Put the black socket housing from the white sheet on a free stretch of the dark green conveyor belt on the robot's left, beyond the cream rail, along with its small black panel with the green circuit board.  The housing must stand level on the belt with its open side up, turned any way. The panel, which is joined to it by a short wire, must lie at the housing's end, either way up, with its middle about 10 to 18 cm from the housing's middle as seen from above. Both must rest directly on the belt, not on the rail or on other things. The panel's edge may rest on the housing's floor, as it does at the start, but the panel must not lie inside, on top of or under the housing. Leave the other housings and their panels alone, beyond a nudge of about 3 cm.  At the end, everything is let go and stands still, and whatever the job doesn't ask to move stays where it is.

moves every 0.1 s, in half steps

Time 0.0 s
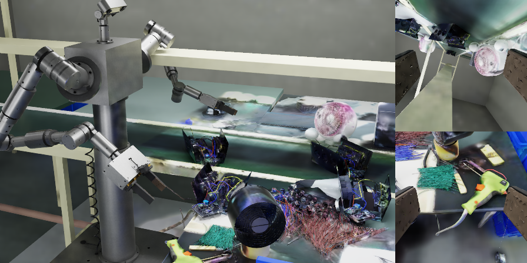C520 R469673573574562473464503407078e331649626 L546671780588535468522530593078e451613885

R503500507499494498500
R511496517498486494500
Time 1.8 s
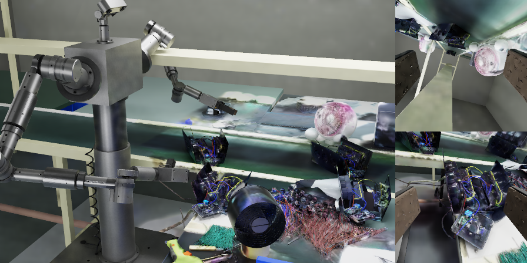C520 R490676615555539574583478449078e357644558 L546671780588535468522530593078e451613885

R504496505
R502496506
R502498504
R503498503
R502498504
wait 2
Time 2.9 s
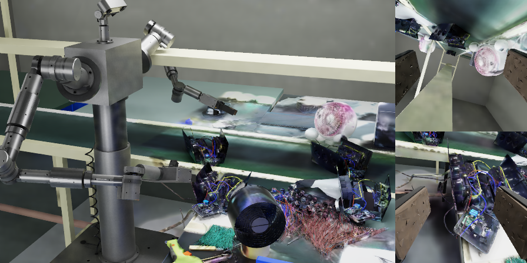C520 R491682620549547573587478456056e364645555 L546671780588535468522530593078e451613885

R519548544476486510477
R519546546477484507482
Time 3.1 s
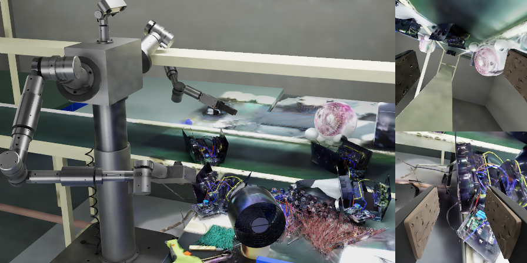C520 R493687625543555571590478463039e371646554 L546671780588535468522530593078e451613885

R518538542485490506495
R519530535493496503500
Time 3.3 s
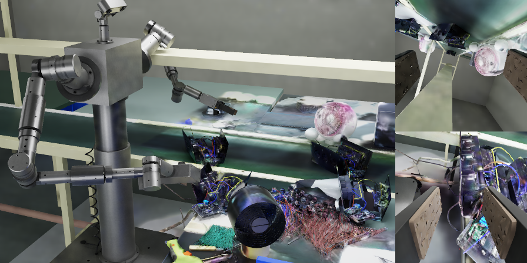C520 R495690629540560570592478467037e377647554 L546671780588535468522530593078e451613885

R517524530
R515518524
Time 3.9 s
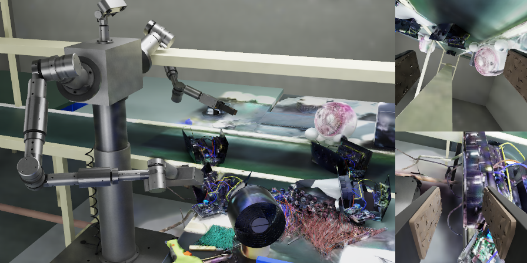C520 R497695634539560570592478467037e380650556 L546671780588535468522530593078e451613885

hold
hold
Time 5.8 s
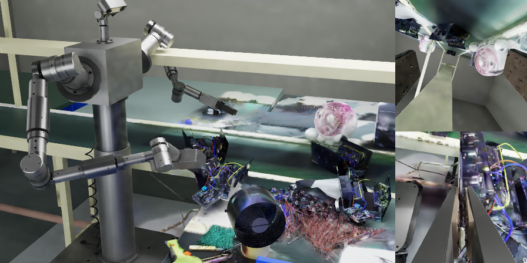C520 R499680637538561569592480467003e386648553 L546671780588535468522530593078e451613885

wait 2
R508496510
R517496519
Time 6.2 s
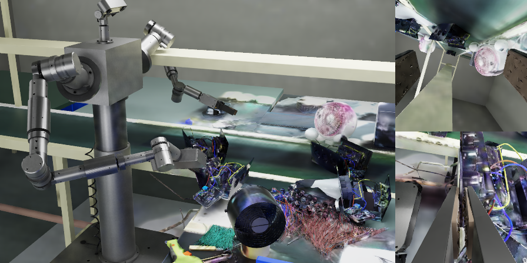C520 R500680637538561569592479467003e386648553 L546671780588535468522530593078e451613885

R531492537500502500498
R542490549
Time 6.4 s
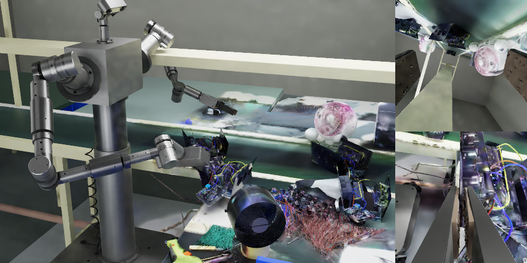C520 R504680642539561569592480466003e392650556 L546671780588535468522530593078e451613885

R559486568499504498498
R571484581499506498498
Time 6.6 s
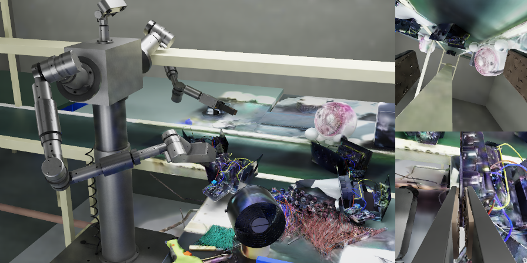C520 R511679650540562567591480464003e400652560 L546671780588535468522530593078e451613885

R575482590501504497498
R579482595501504497498
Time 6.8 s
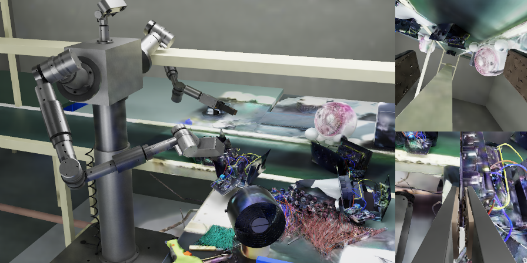C520 R519677659542561567590480462003e410654566 L546671780588535468522530593078e451613885

R575484601499506498498
R569486603499506498498
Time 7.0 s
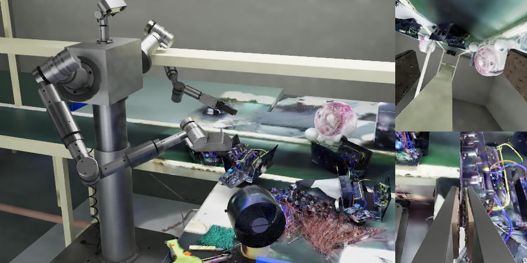C520 R527676670544562565589480459003e420655574 L546671780588535468522530593078e451613885

R563490608501504497498
R557494610502504499498
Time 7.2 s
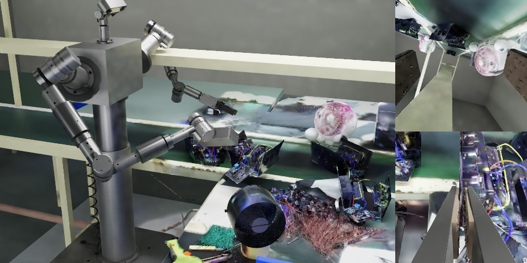C520 R534676681546561564588479457003e428656583 L546671780588535468522530593078e451613885

R554496612500504500498
R551494615499506498498
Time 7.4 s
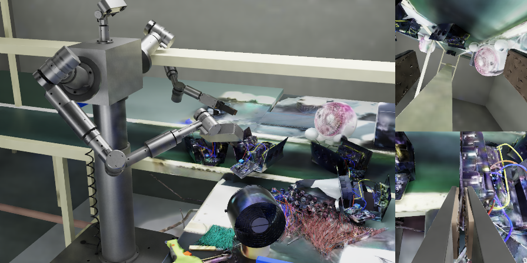C520 R540676692547562563587480455003e435655592 L546671780588535468522530593078e451613885

R549496616
R551498615499502498498
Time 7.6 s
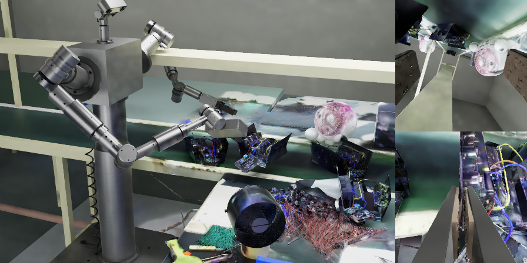C520 R544676702548562563586479454003e439654599 L546671780588535468522530593078e451613885

R548496614
R546496613
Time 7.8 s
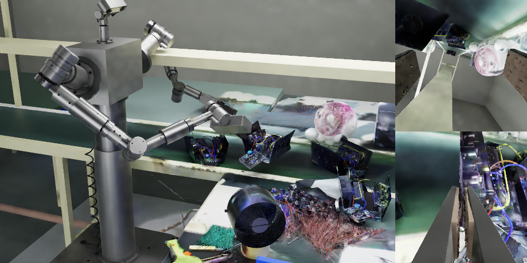C520 R551677716549562562586479453003e446650612 L546671780588535468522530593078e451613885

R544498605
R541500598e524466603
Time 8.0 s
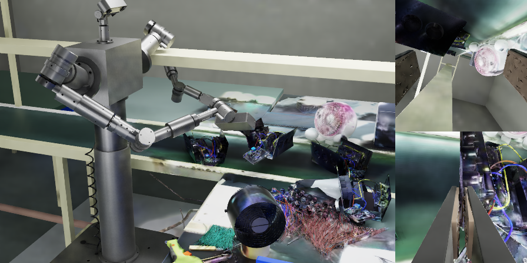C520 R557677727549562562586478453003e450646622 L546671780588535468522530593078e451613885

R532516582e512472595
R526534572
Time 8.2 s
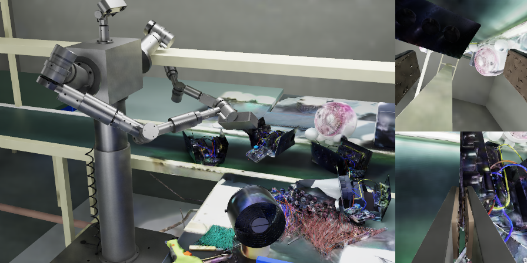C520 R560680735549562562586479454003e452643631 L546671780588535468522530593078e451613885

R519548551
R512552534
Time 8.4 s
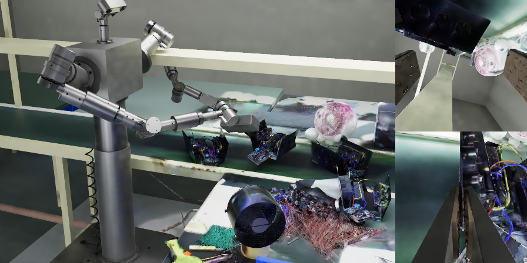C520 R562686739549562562586478454003e453640636 L546671780588535468522530593078e451613885

R506550519
R502544510
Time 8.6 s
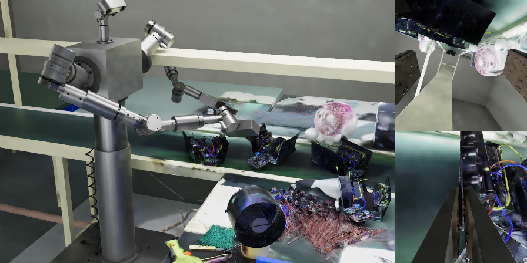C520 R562691741549562562586478454003e452639639 L546671780588535468522530593078e451613885

R500536504
R499530503
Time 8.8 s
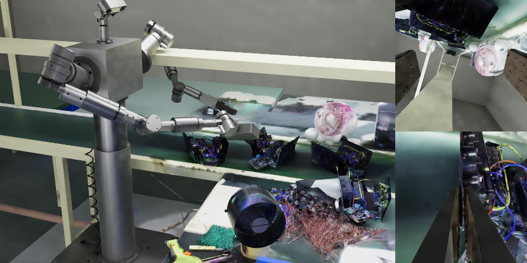C520 R562695741549561562586479454003e452639641 L546671780588535468522530593078e451613885

R500520500
R500514500
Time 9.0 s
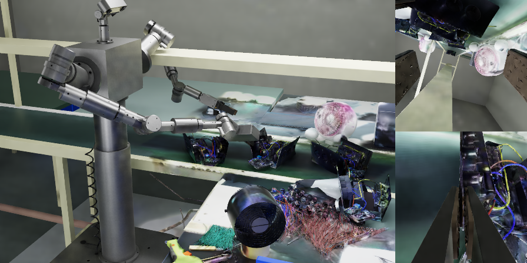C520 R563696741549561563586479453003e451639642 L546671780588535468522530593078e451613885

R500508500
hold
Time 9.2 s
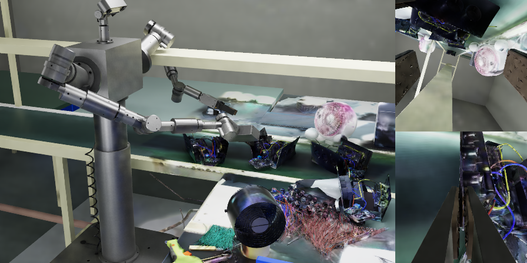C520 R563696742549560563586478453003e451639642 L546671780588535468522530593078e451613885

hold
hold
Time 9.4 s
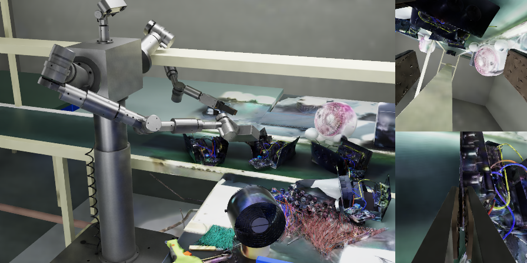C520 R563696742549560563586478453003e451639642 L546671780588535468522530593078e451613885

R500500500500500500524
R500500500500500500524
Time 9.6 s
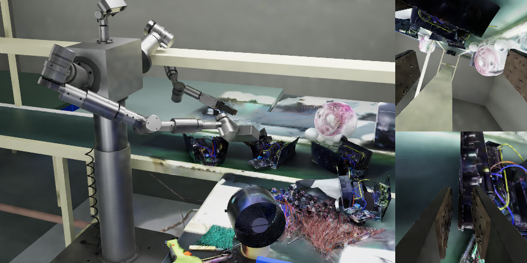C520 R563696742549561563586478454022e451639642 L546671780588535468522530593078e451613885

R500502500501500502509
hold
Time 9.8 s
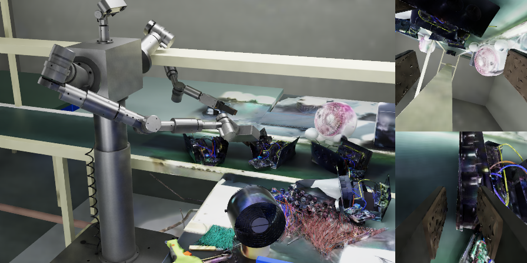C520 R563696742549561563586478454026e451639642 L546671780588535468522530593078e451613885

hold
hold
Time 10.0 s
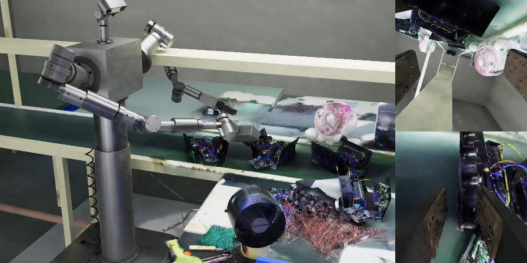C520 R563697742549561563586478454026e451639642 L546671780588535468522530593078e451613885

R495492493
R489484485
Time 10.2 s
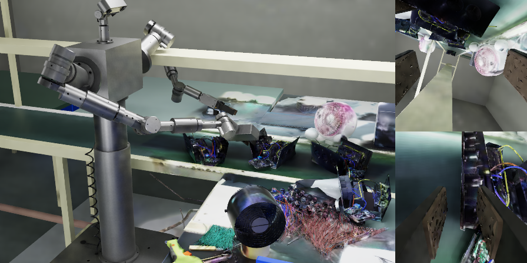C520 R562694742549560563586479454026e450641641 L546671780588535468522530593078e451613885

R479468470
R470452459
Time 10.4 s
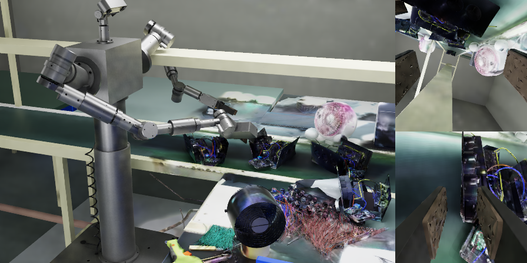C520 R560692739548561563586479454026e449643638 L546671780588535468522530593078e451613885

R468440450499500498540
R467434449500500500540
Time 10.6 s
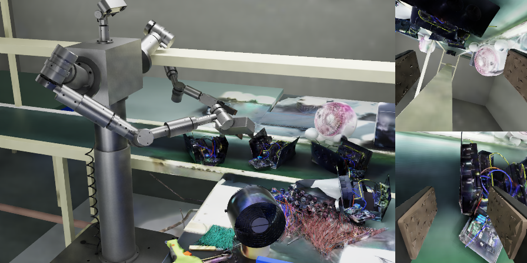C520 R555683733549560563586479454056e446648631 L546671780588535468522530593078e451613885

R472438455500500500532
R480446463499502498512
